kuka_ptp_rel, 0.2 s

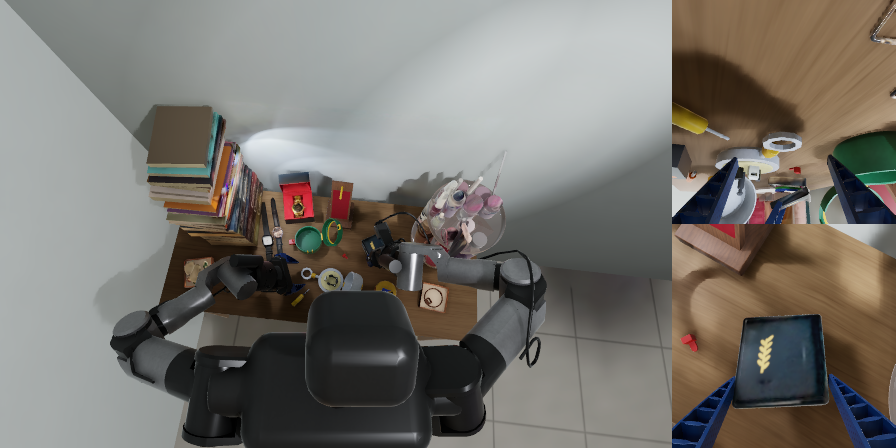R joints -61 -62 87 -114 -35 51 -25, 370 -153 62, 38 17 -91, 41 -91 0, 80. L joints -20 60 -49 -110 68 39 -56, 296 121 44, 17 -54 -83, 95 31 -1, 75. Camera 70 10 1239, 32 -1 -95, 1 -100 1

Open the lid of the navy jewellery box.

R: PTP_REL {A1 0.58, A2 -0.45, A3 0.00, A4 -0.83, A5 1.42, A6 -0.23, A7 0.37}
R: GRIP(94.7)
